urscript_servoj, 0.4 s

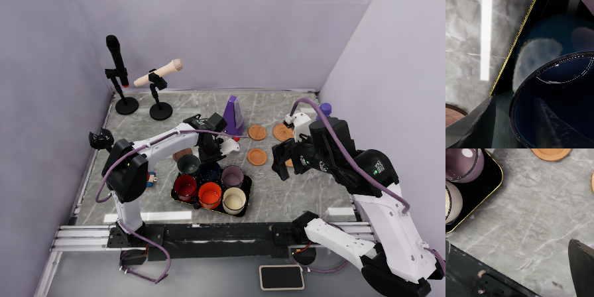R joints 30 54 81 -74 -1 0, 170 -202 303, 60 36 -71, 51 -86 0, 88. L joints -44 110 87 -55 10 37, 278 36 89, 4 -28 -96, -99 -14 0, 30. Camera -124 7 858, 51 -3 -86, -2 -100 2
servoj([0.5250, 0.9436, 1.4150, -1.2863, -0.0221, 0.0074]) # right
rq_move(2) # right
servoj([-0.7640, 1.9114, 1.5153, -0.9641, 0.1789, 0.6535]) # left
rq_move(169) # left

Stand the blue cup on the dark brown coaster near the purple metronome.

rq_move(0) # right
servoj([-0.7636, 1.9455, 1.5072, -0.9502, 0.1682, 0.6583]) # left
rq_move(168) # left
